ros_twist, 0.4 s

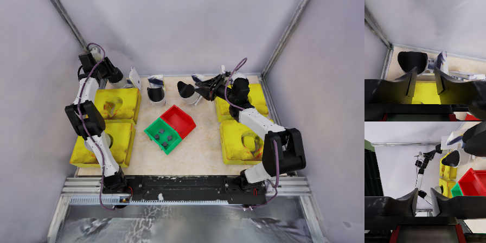R 393 -80 296, 59 80 -1, -2 0 -100, 35. L 627 418 193, 90 -6 -43, 6 -96 27, 46. Camera -111 -23 857, 49 3 -87, 0 -100 -3

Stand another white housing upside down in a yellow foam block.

right_twist: {linear: {x: 0.000, y: 0.000, z: 0.000}, angular: {x: 0.00, y: 0.00, z: 0.00}}
right_gripper: {position: 0.035}
left_twist: {linear: {x: 0.038, y: -0.008, z: -0.039}, angular: {x: 0.00, y: -0.01, z: 0.00}}
left_gripper: {position: 0.046}
